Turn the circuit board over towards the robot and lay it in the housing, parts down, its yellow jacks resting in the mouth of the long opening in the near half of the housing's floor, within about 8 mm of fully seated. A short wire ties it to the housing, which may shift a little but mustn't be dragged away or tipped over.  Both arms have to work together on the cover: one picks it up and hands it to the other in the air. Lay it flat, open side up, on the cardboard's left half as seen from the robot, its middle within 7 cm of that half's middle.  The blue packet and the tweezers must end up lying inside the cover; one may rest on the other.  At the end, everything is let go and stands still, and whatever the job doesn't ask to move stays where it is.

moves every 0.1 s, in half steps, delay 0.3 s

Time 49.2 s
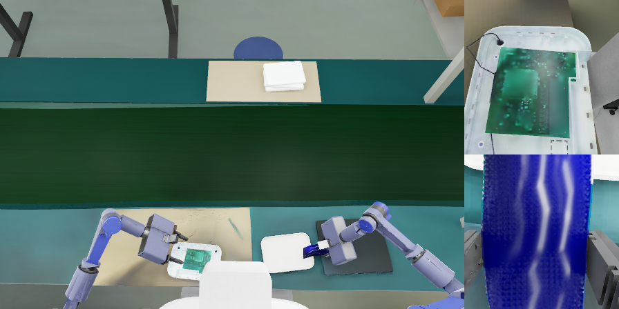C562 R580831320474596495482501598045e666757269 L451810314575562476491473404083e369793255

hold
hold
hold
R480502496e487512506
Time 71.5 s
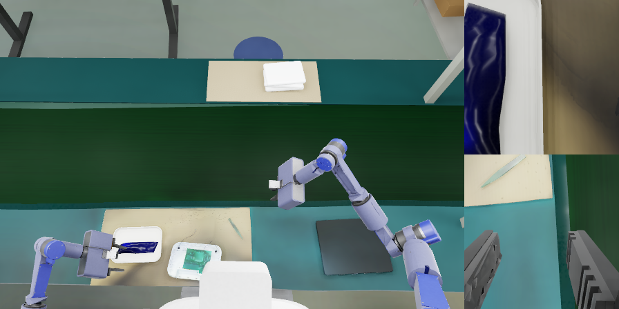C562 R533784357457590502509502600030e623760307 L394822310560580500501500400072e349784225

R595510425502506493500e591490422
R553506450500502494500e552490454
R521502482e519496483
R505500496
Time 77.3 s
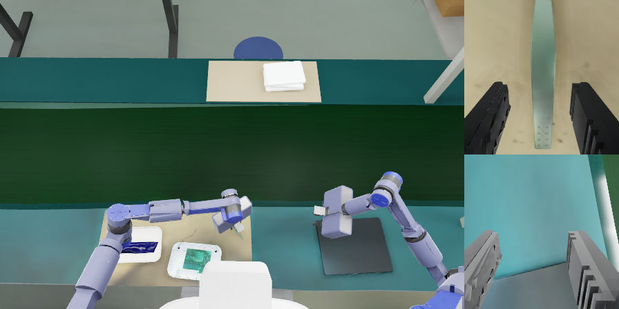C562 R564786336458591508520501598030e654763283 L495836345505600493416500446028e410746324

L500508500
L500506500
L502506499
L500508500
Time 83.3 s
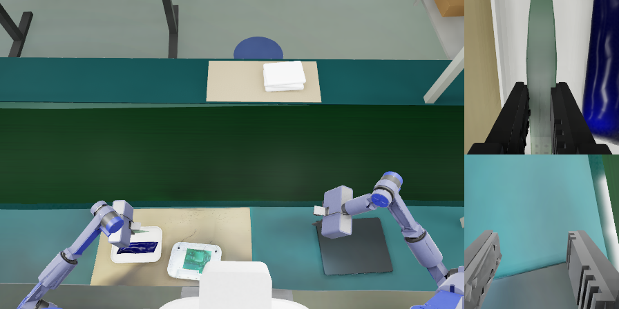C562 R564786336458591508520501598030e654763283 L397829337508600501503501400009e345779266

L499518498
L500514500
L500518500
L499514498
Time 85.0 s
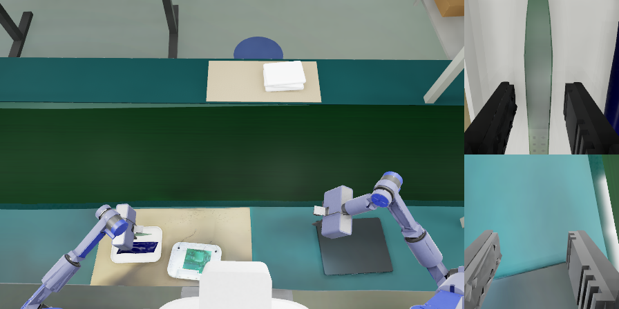C562 R564786336458591508520501598030e654763283 L397837336508600500503500400022e346780263

L500478500500500500540
L501486502500500500536
L500496500500500500520
L500500500500500500505
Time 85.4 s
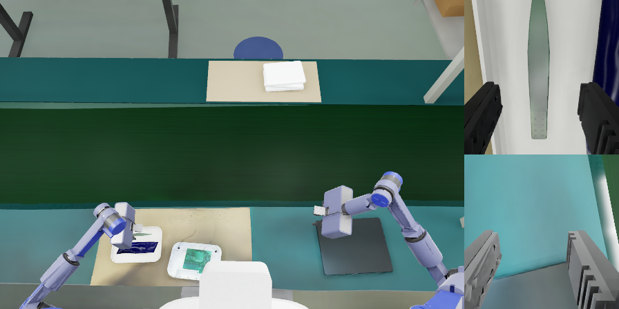C562 R564786336458591508520501598030e654763283 L397832336508600500503500400044e346779264

hold
hold
L510484503501500497500e497494510
L534446512502500495500e490480537
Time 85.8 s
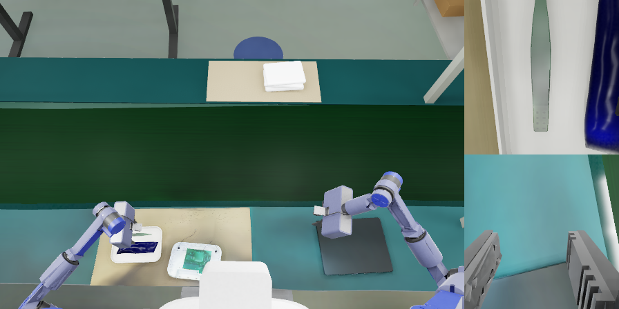C562 R564786336458591508520501598030e654763283 L397831336508600501503500400072e345778266

L556404516504500492500e482458570
L568376506504502494500e474438589
L559370486e471424593
L544378468501504502500e473416586
L523400456498502505500e474418571
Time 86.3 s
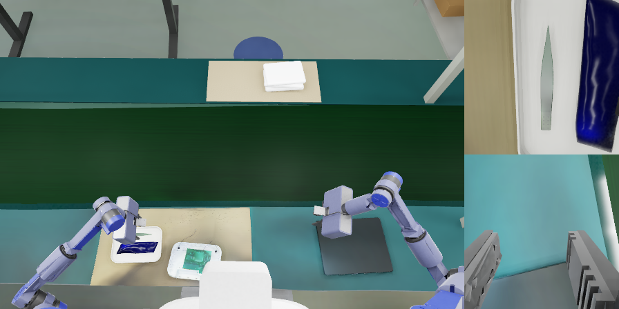C562 R564786336458591508520501598030e654763283 L406817337513599502504501400072e343773275

L508428457498500507500e480432551
L500456475500502506500e487456530
L499482492e496482512
hold
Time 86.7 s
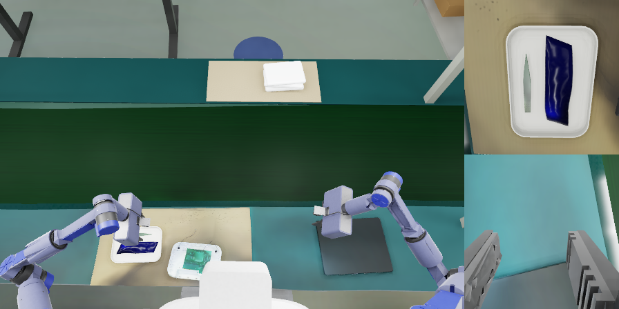C562 R564786336458591508520501598030e654763283 L414794330511599501503500400072e337757291

hold
hold
hold
hold
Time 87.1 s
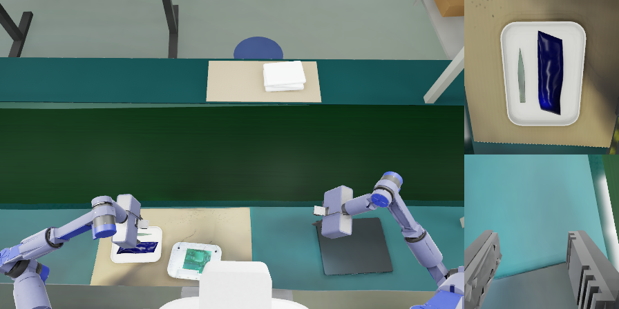C562 R564786336458591508520501598030e654763283 L414790327509600500502500400072e336752294

hold
hold
hold
hold
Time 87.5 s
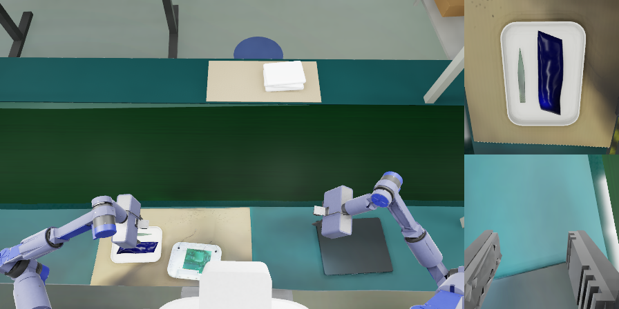C562 R564786336458591508520501598030e654763283 L414790327509600500502500400072e336752294

hold
hold
hold
hold
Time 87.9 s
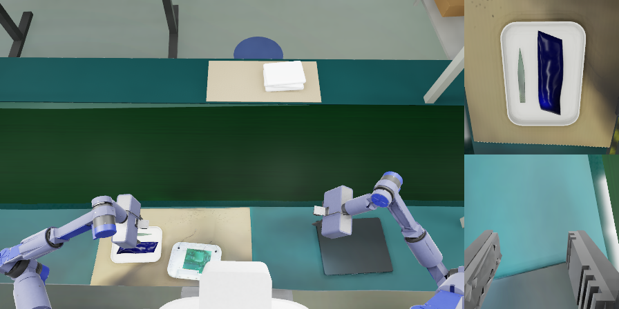C562 R564786336458591508520501598030e654763283 L414790327509600500502500400072e336752294

hold
hold
hold
hold
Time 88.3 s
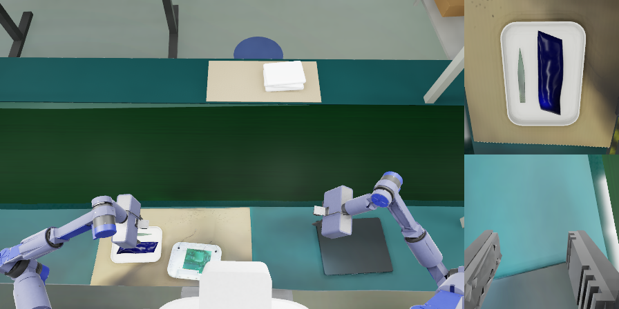C562 R564786336458591508520501598030e654763283 L414790327509600500502500400072e336752294

done
